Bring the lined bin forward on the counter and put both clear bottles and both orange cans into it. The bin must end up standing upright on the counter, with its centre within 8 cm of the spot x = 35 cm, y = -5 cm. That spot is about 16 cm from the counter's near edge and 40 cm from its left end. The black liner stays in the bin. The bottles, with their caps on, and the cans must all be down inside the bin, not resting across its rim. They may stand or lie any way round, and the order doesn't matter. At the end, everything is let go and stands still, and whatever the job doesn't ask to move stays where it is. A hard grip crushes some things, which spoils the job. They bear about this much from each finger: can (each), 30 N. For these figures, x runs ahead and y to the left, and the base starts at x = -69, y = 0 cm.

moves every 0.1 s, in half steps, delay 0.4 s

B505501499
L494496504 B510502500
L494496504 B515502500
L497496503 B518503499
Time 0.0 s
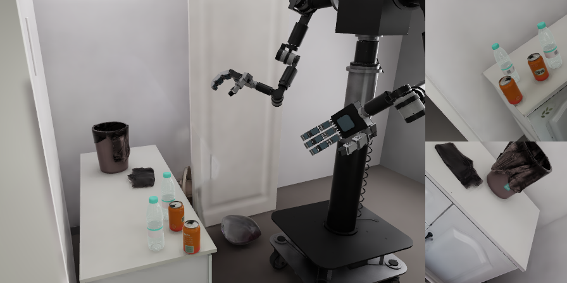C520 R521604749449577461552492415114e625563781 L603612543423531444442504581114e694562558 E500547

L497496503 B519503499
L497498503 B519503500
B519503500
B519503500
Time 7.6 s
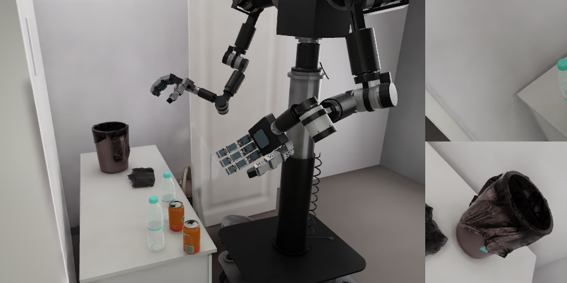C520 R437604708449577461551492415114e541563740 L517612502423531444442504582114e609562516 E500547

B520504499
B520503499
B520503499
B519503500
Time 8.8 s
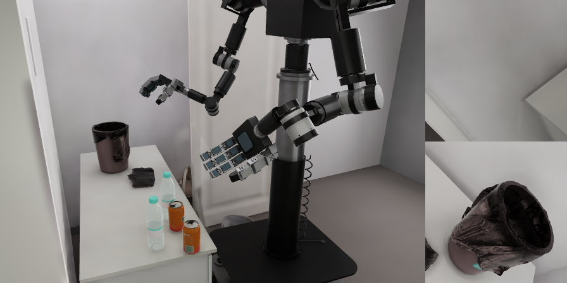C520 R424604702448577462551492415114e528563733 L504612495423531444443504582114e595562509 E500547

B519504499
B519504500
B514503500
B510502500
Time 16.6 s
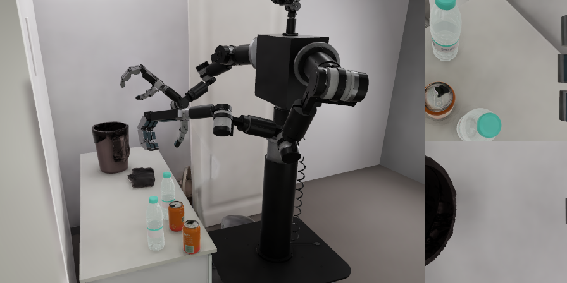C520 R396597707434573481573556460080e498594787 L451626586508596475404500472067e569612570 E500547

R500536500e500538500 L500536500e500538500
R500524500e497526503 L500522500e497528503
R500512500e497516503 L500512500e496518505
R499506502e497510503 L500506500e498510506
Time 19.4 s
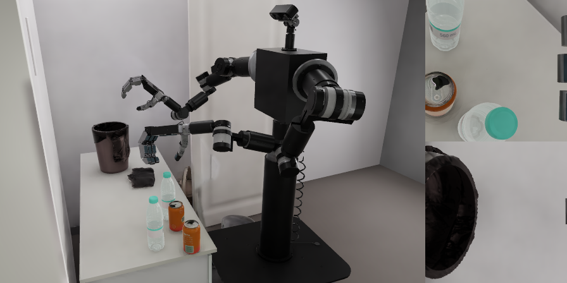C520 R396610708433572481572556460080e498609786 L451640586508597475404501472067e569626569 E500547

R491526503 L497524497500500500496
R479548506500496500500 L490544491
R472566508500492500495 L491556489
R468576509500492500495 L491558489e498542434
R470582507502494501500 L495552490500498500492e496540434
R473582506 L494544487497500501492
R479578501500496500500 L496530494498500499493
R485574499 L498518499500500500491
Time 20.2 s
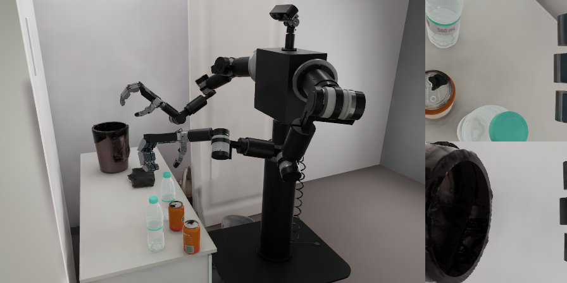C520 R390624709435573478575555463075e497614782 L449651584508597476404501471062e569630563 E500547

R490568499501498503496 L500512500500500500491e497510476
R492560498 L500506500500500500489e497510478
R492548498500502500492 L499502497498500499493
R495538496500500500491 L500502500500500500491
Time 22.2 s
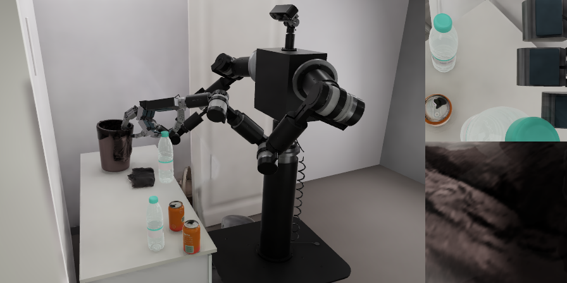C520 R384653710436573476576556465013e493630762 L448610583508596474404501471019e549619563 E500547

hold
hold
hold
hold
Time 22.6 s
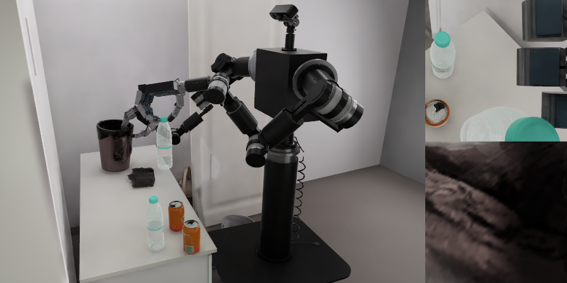C520 R384653710436573476576556465013e493630762 L448598583508596475404500471019e541612561 E500547

R499498497499500497500 L510502495499504504500
R498492493 L521504492500508506500
R497492482497498495500 L530504491501510509500e499544439
R495496477497498495500 L533506488501512511500e497548423
R493496468497498495500 L533508481498514514500
R492494460 L534508486500514513500
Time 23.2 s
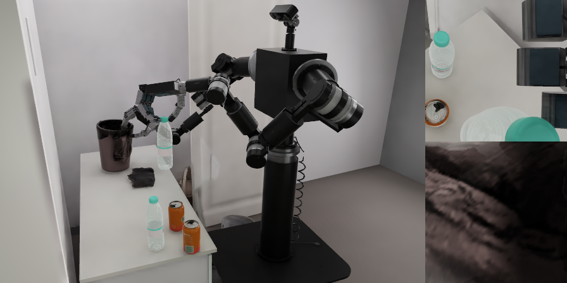C520 R384653709436573476576555465013e493630762 L449598583506597475404499473019e541614559 E500547

R491496449497496495500 L536506486500514513500
R489498442497496495500 L537506484500514513500
R490498432497494495500 L538508485500514513500
R491500424497492495500 L538508487500512513500
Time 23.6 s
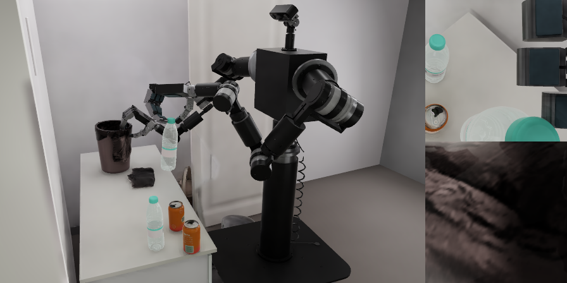C520 R382651704439575475578552465013e492629762 L458598580494597476402490483019e543624546 E500547

R494500420497492495500 L536506486501512511500
R496500415499490497500 L538506485501514511500e525528436
R502500415498490499500 L538506485500514513500
R506500416499490497500 L536506486500514513500
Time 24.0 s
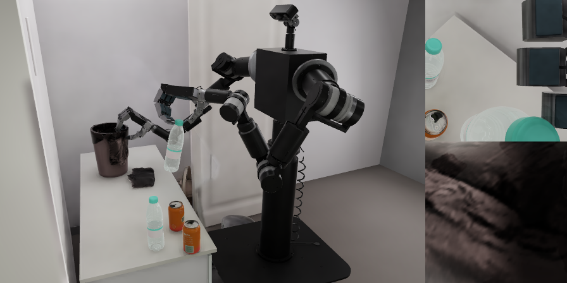C520 R380651691442577472581549467013e490631756 L465599577482596477402480493019e548631535 E500547

R513494414499488497500 L538502485500514513500
R517492419500488500500 L540502486500512513500
R524492417500488500500 L540500487501510511500
R527496421499488497500 L542502488501512511500
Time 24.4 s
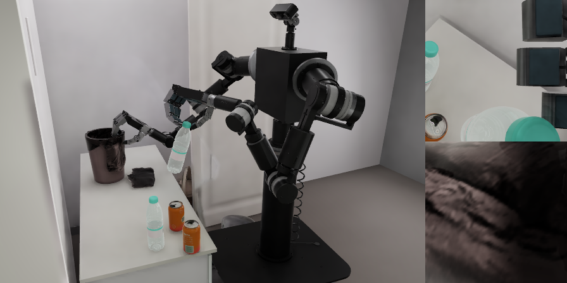C520 R380652676446578468584547472013e487631746 L472600575472594479404472502019e556635523 E500547

R534494421499486497500 L540502487501514511500
R538498428501486498500 L540504488501514509500e542486427
R545498431501484498500 L540504488501514511500
R548498436499484497500 L539504489501514511500
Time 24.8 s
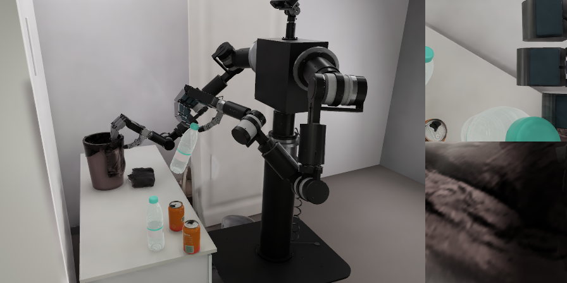C520 R385652657450578463587546480013e485625730 L481601571459590483409461513019e574631501 E500547

R555498440498484499500 L540506488503514509500
R560500444498484499500 L542506488503516509500
R568500452501484498500 L541506490504516508500
R572500460501484498500 L541504490501514509500
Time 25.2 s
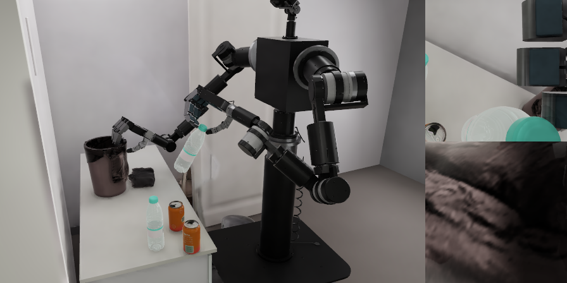C520 R393651642455579457589545489013e486625727 L488601568449585487415452522019e585627488 E500547

R577500470499482497500 L540502488501514511500
R578500479501482498500e526510531 L537502489503514511500
R582502486501482498500e530510539 L538504487503514509500
R583500489501482498500 L540504488501514509500
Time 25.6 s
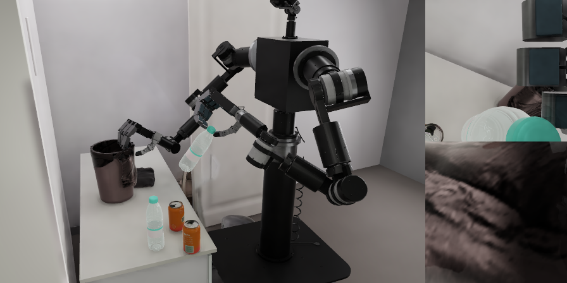C520 R408650630461578451590544500013e488626728 L496602565440580493422445531019e595626484 E500547

R581500497501484498500 L540504488501514511500e529504514
R577502502501484498500 L538504487501514511500e525504514
R566502502501484496500 L535502488500514513500
R562500503501486496500 L538502487500514513500
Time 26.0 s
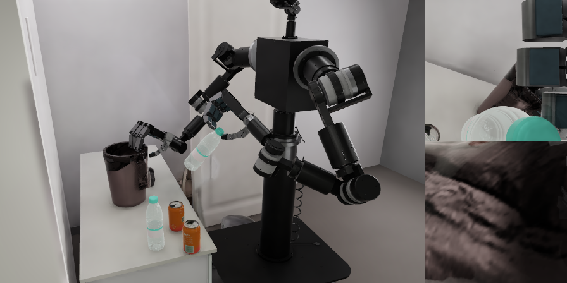C520 R425651626469579447589543512013e493627735 L504603562433575500431438538019e603627486 E500547

R549500503501488498500 L538502487501514511500
R545500504501488498500 L538504487503514511500
R533500502500492500500 L537504489501514511500e510506516
R527500500500494500500e514502509 L535502488501514511500e505508518
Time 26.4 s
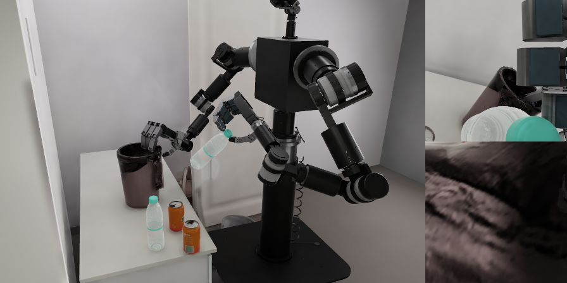C520 R438651627475580445588542521013e495627741 L511604560428569506440433544019e607627488 E500547

R518500502e515504507 L526500490501510511500
R512500502 L522500490499508508500
R506498500 L512500495501506504500
Le496506511
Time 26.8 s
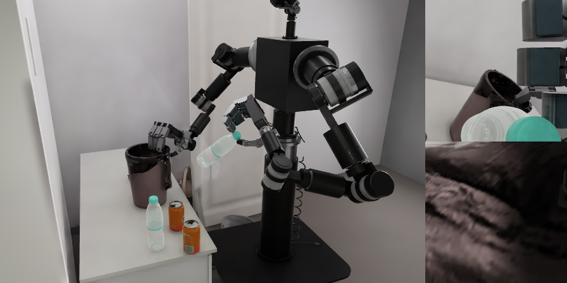C520 R446651627480580443587541527013e496627745 L519605557423562514451428549019e611627488 E500547

Le498506512
hold
hold
hold
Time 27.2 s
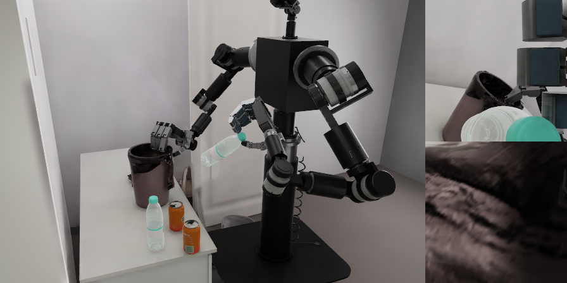C520 R448651627481580443587541528013e498627746 L523605556421558519457426551019e611627489 E500547

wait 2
R505500497501498503500 L499504502
R513500494504496506500 L497508503
R526500485508498513500 L493512502
R536500480511500518500 L492514504e494510525
R552506470514498523500 L492516506e493512529
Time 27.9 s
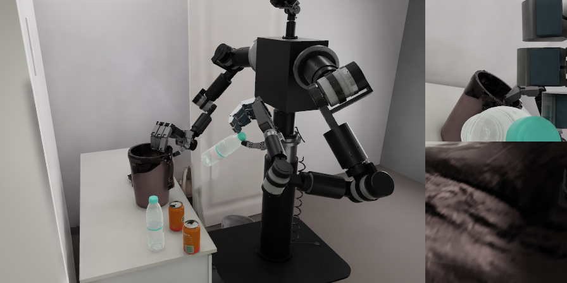C520 R449651627481580444586541529013e498627746 L522605556421558519457426551019e611628491 E500547

R560512465518498529500 L490514505
R570520458522500535500 L492514506
R575526455523500539500 L492516504
R580536454525498540500 L492516504
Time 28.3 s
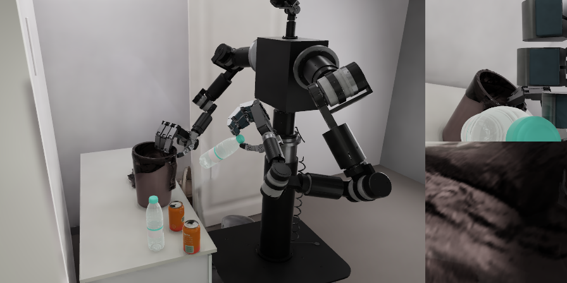C520 R456652623470581450580550534013e499627746 L521609556421558519457426551019e610629493 E500547

R577542456525498540500 L492516506
R565542462520500536500e537516470 L492516506e496504518
R557542468519500531500e537514470 L492516506498498499500e496504518
R545536472517498526500 L492514506
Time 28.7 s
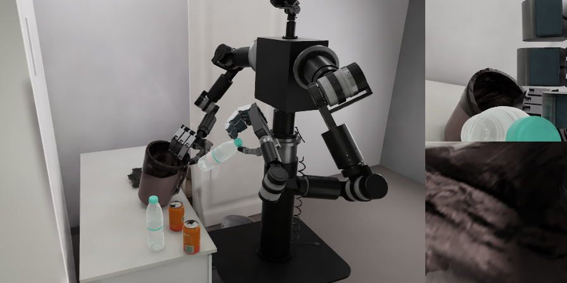C520 R469657615450578463566562542013e502629744 L519612557421558519457426551019e609630495 E500547

R534530479512498521500 L490516505
R521518488506500513500 L484522510503498499500
R513512494504500506500 L479524512505496497500
R506504496 L471532518508494496500
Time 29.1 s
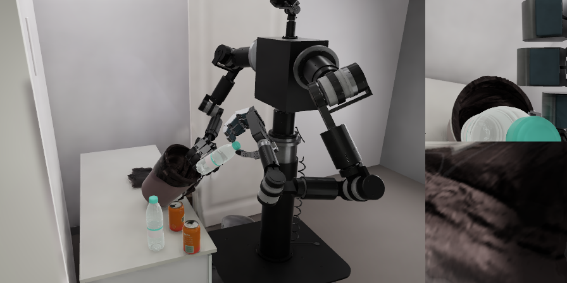C520 R482665607431567474548570553013e508632738 L518615558421559518457426551019e608630498 E500547

Re513502498 L463538524508494494500
Re515502500 L455544528509492492500
L448548530511488493500
L448550531513488494500
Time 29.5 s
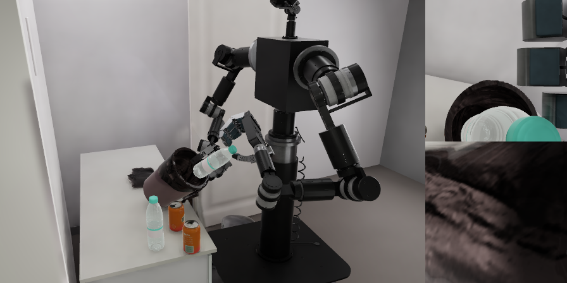C520 R486669605425562477541571557013e510633735 L513622561421559517454425547019e606632503 E500547

L447550533513488492500
L447550533513488492500
L448548531513488492500
L448546531515488492500
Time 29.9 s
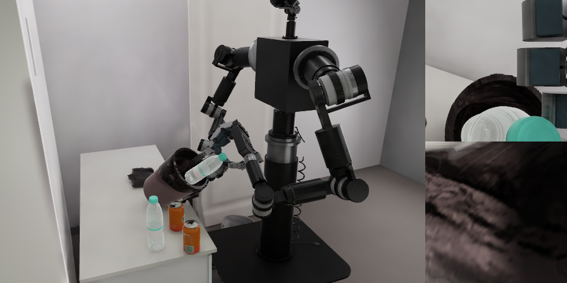C520 R487670605425562477541571557013e512633735 L504631566423562516448424539019e602633511 E500547

L450544532515488492500
L455542530511490493500
L458538526508492494500
L465530522508494496500
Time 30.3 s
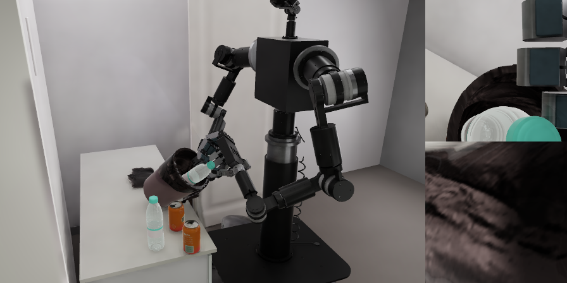C520 R487670604426563477542571557013e512633735 L493642572425565515440425526019e596634521 E500547

L471522518505496497500
L479516512503498499509
L487510508500500500509
L494504506500500500515
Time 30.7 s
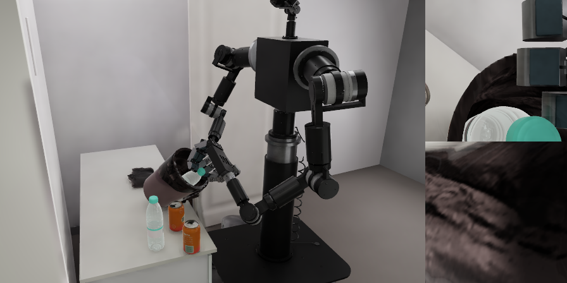C520 R486670604426563477542571557012e512633735 L483652578427567514435426516019e587634529 E500547

L495500503500500500515
L497498501500500500511
L500498500500500500507
hold
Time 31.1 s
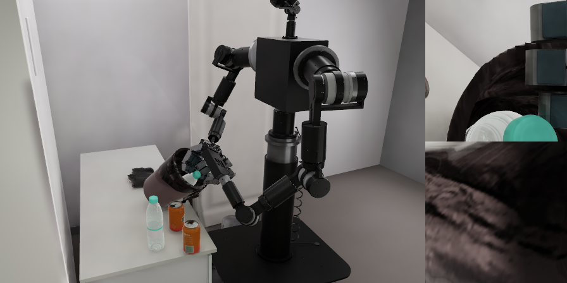C520 R487670604426563477542571557012e512633735 L480655580428568514434426514033e581633531 E500547

hold
hold
hold
hold
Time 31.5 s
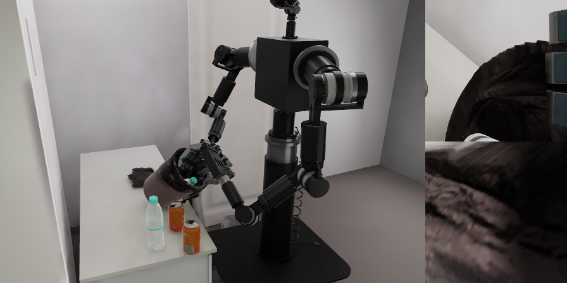C520 R487670604426563477542571557012e512633735 L479655581428568514434426514048e581633531 E500547

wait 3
L510486489
L520472477499498497500
L503468459496490486500
L482468446495484477500
L462474435491478468505
L443474429489474463505
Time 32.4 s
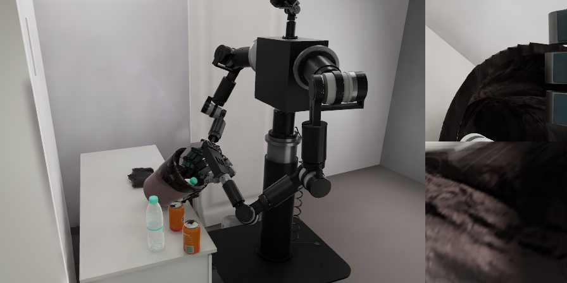C520 R487670605426563477542571557012e512633735 L481652579428568514434426514049e585633530 E500547

L427476420488470460500
L418478417486468458500
L414478415487468456507
L412474415484468457506e415492432
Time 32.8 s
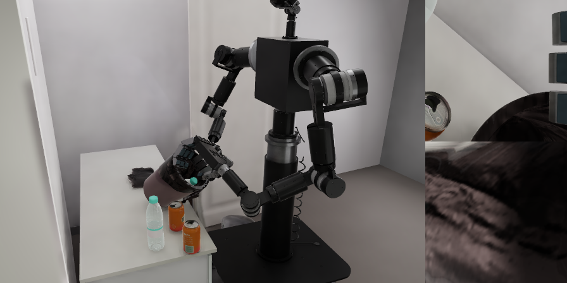C520 R487670605426563477542571557012e512633735 L474646566445583501417445506053e591634528 E500547

L420480422485472462500e400482446
L448484445487482481500
L448484445485482481500
L448486452493482470505
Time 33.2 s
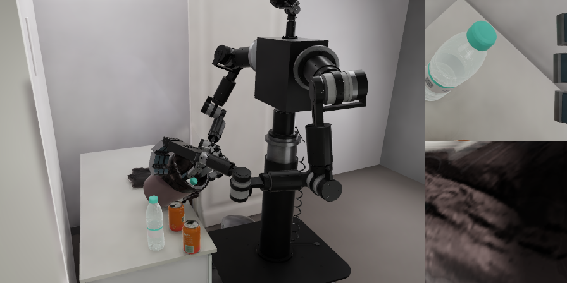C520 R487670604426563477542571557012e512633735 L457642549479597486403477488059e582634520 E500547

L446482447489482475505
L471490472494490487500
L492494491
hold
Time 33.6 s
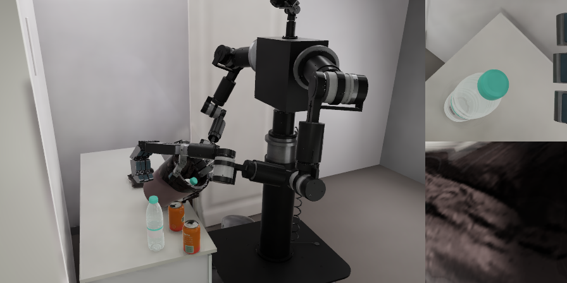C520 R487670604426563477542571557012e512633735 L447640540499598479403494478061e568631515 E500547

hold
hold
hold
L499522496
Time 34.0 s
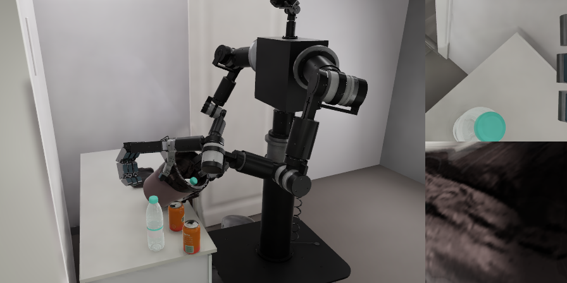C520 R486670605426563477542571557012e512633735 L441638534508597475404500471063e558627517 E500547

L499546491
L501558490
L502562488
L501554492503500499492
L500546494503500499492
L501532496500500500493e510504509
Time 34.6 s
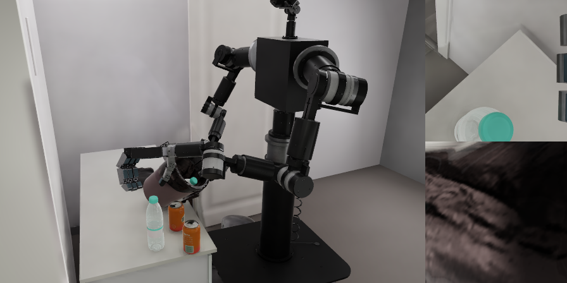C520 R486670605426563477542571557012e512633735 L441645533508596475404500471063e560628516 E500547

L502522501500500500491e506502513
L501512503502498501491
L500506500502498501488
L500502500500500500492
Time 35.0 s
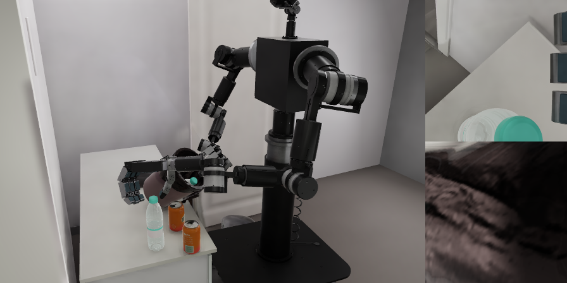C520 R486670605426563477542571557012e512633735 L441655531508596475404500472050e563629514 E500547

L500500500500500500491
hold
hold
hold
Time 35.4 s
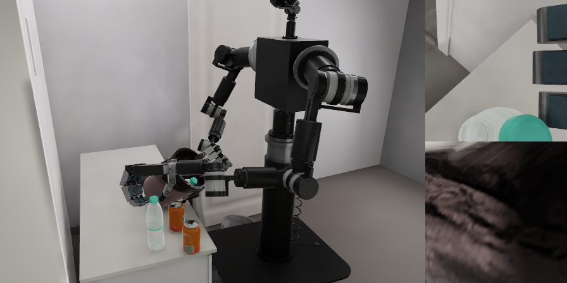C520 R486670605426563477542571557012e512633735 L441658531508597475404500471025e564629515 E500547

hold
hold
L500492500500500500494
L500486500500500500494
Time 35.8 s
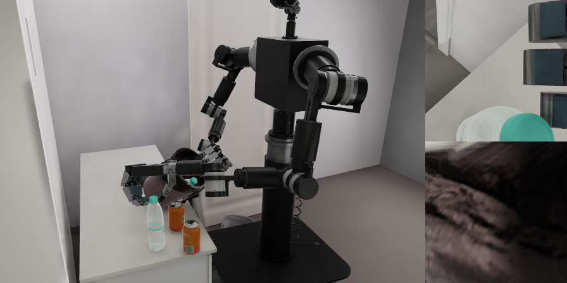C520 R486670605426563477542571557012e512633735 L441658531508597475404500471026e564629515 E500547

L500470500
L500454500
L499436497
L501424498
L499424497
L499430497
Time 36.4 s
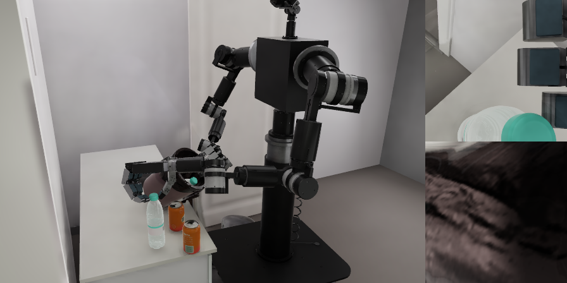C520 R486670605426563477542571557012e512633735 L442652532508597475404500471019e562629515 E500547

L499460497
L499490497e492496512
Le496498511
hold
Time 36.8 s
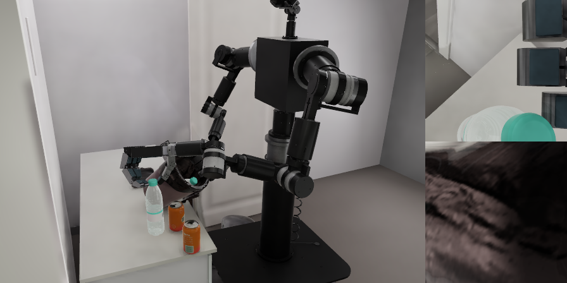C520 R486670605426563477542571557012e512633735 L442637532508597475404500471019e558627516 E500547

hold
hold
L528482511499514510500
L558464523498528520500
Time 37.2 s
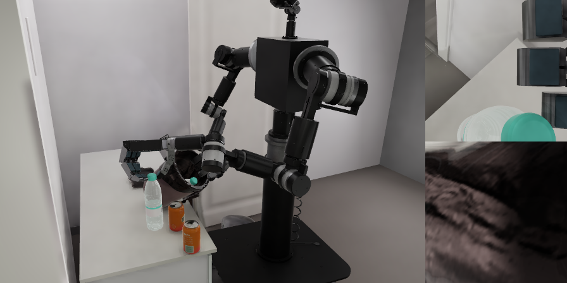C520 R486670605426563477542571557012e512633735 L441635531507597475404500471019e557627517 E500547

L581454530500536527500
L594448534500542534500
L605444538499544535500
L607440540500546534500e565510473
L607440540500548534500e552506483
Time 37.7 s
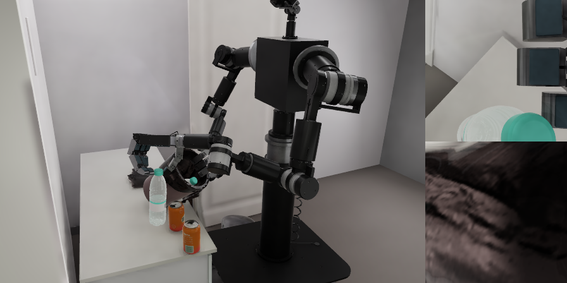C520 R486670605426563477542571557012e512633735 L451629536490596474402486488019e565629510 E500547

L607440541501548536500
L607438539501548536500
L605438538499546535500
L603442539497546537500
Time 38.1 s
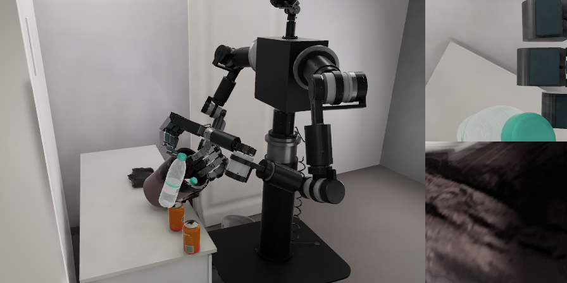C520 R486670605426563477542571557012e512633735 L471618543461590480408464518019e578632501 E500547

L601444539499546535500
L582464533499538529500
L566484530498532527500
L540512527498524518500e498504518
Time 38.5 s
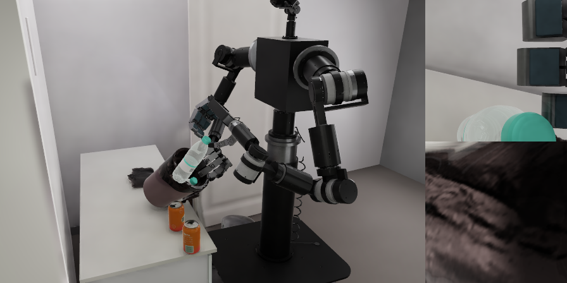C520 R486670605426563477542571557012e512633735 L496603552431572501437440549019e584631497 E500547

L517532524501516511500e502506528
L491552522503506505500
L474564521504498499500
L464564526508494496500
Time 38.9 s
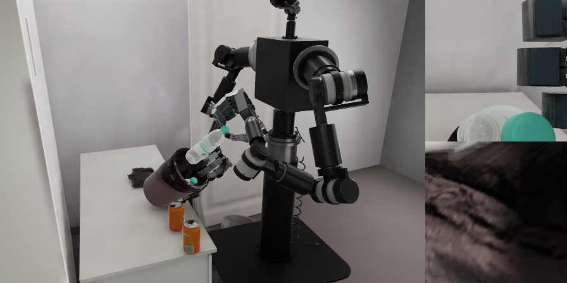C520 R486670605426563477542571557012e512633735 L510600558421558518464431563019e585631497 E500547

L458560526508492494500
L452556531511490493500
L450552532511490491500
L450548532513488492500
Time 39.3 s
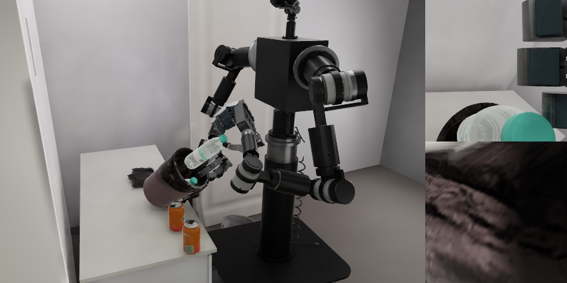C520 R486670605426563477542571557012e512633735 L505612563420556520465428560019e585633504 E500547

L448550532513488492500
L450548532513488492500
L450546530513488492500
L452546531513488492500
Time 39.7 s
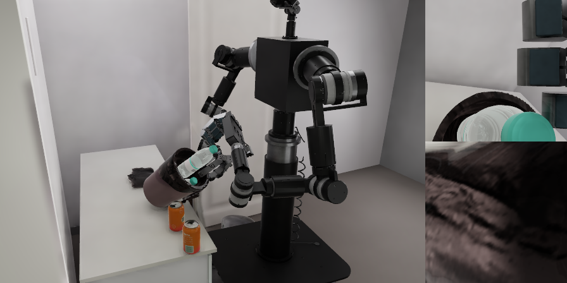C520 R486670605426563477542571557012e512633735 L496623569421558519458426553019e585634512 E500547

L450544530513488492500
L455540528511490493500
L458538526508492494500
L468530521506494496500
